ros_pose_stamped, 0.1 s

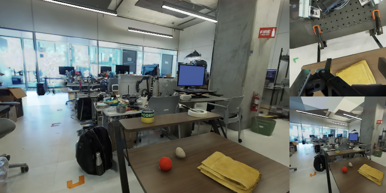R 374 -14 371, -18 3 -98, 17 98 -1, 79. Camera 272 541 385, 90 -40 -18, -40 -92 4
pose: {position: {x: 0.3745, y: -0.0137, z: 0.3705}, orientation: {x: -0.087, y: -0.992, z: -0.005, w: 0.092}}
gripper: {position: 0.0788}

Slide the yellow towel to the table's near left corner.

pose: {position: {x: 0.4051, y: -0.0056, z: 0.3459}, orientation: {x: -0.118, y: -0.990, z: -0.009, w: 0.082}}
gripper: {position: 0.0764}
